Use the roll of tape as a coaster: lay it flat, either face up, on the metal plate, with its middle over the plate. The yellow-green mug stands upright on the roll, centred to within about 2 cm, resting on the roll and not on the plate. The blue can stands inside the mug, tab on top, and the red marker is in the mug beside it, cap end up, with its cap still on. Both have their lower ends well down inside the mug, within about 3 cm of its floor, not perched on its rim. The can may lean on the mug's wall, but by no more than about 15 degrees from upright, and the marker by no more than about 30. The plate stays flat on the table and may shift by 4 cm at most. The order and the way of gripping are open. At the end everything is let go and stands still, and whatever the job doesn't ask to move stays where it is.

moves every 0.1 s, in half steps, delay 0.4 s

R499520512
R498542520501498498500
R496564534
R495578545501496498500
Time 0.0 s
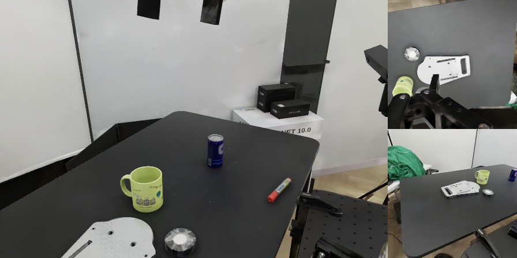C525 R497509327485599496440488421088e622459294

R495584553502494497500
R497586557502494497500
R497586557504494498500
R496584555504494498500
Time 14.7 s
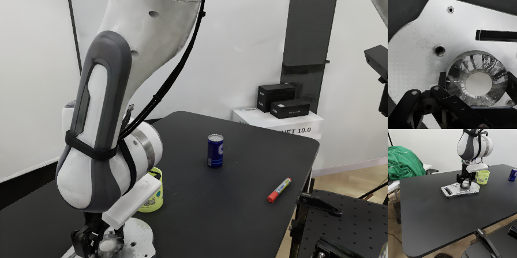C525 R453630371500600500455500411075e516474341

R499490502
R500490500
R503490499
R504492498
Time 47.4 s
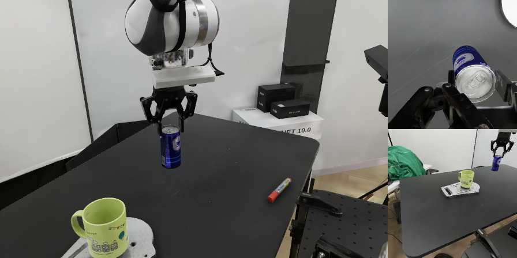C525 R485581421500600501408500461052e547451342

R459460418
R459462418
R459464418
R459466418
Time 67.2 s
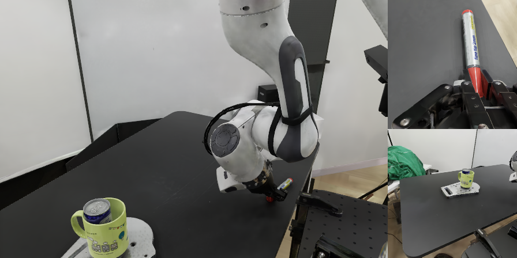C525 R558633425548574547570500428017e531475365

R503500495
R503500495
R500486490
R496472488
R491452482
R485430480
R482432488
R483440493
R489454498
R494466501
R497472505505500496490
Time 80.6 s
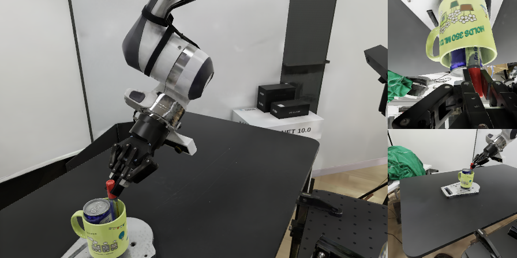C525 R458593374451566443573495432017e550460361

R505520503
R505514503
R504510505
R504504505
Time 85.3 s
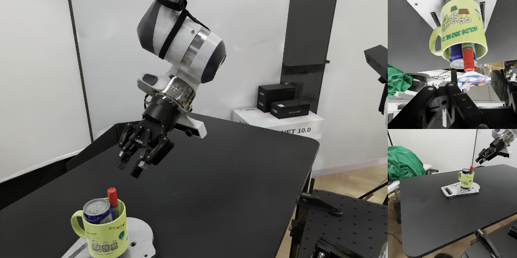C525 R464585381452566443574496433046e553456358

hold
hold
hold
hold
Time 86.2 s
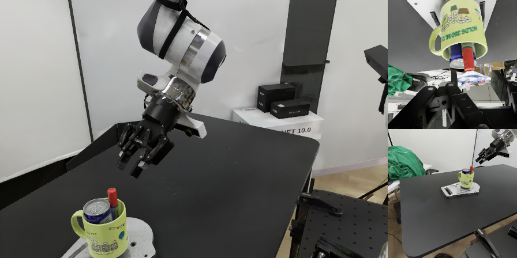C525 R464585381452566443574496433046e553456358

done
